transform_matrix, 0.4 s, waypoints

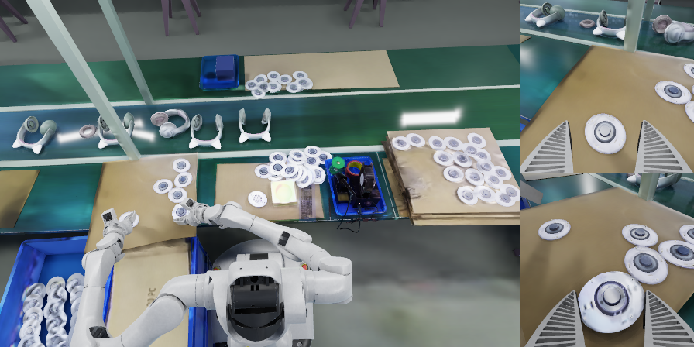R 465 362 38, 38 64 -66, 86 -51 0, 92. L 410 605 117, 67 28 -68, 38 -93 -1, 100. Camera -194 -31 1414, 53 1 -85, -2 -100 -3
right matrix: 0.334 0.862 0.382 0.465 0.574 -0.508 0.643 0.362 0.748 0.005 -0.664 0.038; gripper: 0.092
left matrix: 0.635 0.379 0.673 0.410 0.253 -0.925 0.282 0.605 0.730 -0.009 -0.683 0.117; gripper: 0.100

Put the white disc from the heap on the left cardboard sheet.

right matrix: 0.333 0.863 0.379 0.463 0.575 -0.504 0.644 0.365 0.748 0.004 -0.664 0.027; gripper: 0.090
left matrix: 0.635 0.379 0.673 0.410 0.254 -0.925 0.282 0.606 0.729 -0.008 -0.684 0.117
